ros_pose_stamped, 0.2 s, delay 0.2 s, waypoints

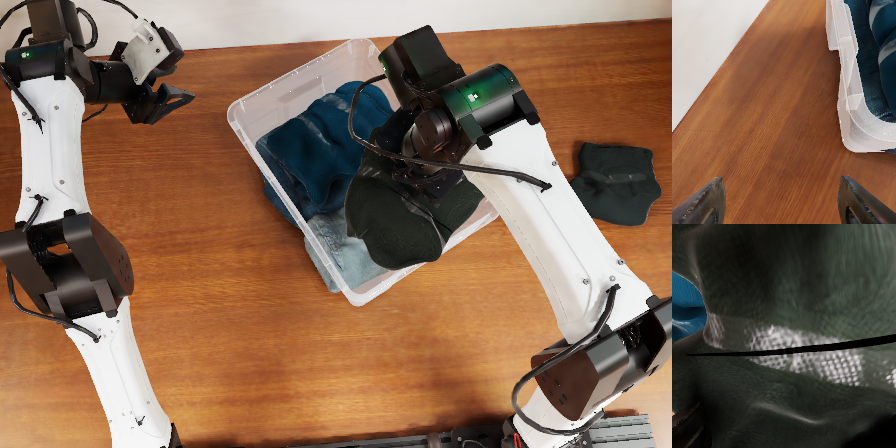R 361 -104 243, 27 8 -96, -68 -69 -24, 72. L 564 221 176, 39 -65 -65, -88 -46 -7, 56. Camera 39 20 903, 35 -3 -94, -8 -100 0
right_pose: {position: {x: 0.3615, y: -0.1039, z: 0.2431}, orientation: {x: -0.913, y: 0.382, z: -0.109, w: 0.087}}
right_gripper: {position: 0.0716}
left_pose: {position: {x: 0.5641, y: 0.2207, z: 0.1756}, orientation: {x: 0.770, y: -0.484, z: 0.370, w: 0.188}}
left_gripper: {position: 0.0559}

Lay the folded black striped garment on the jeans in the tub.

right_pose: {position: {x: 0.3862, y: -0.0765, z: 0.2073}, orientation: {x: -0.857, y: 0.497, z: -0.111, w: 0.076}}
right_gripper: {position: 0.0321}
left_pose: {position: {x: 0.5642, y: 0.2207, z: 0.1758}, orientation: {x: 0.769, y: -0.484, z: 0.372, w: 0.189}}
left_gripper: {position: 0.0553}
